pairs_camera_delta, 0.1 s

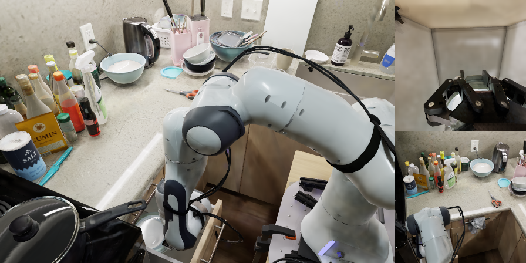R -81 428 1027, 3 77 64, -41 59 -69, 47. Camera 674, 0 -76 -65

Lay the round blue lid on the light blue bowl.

position x=+1 y=-1 z=+1 rotation rx=-0.1 ry=-0.3 rz=-0.4 grip=+13
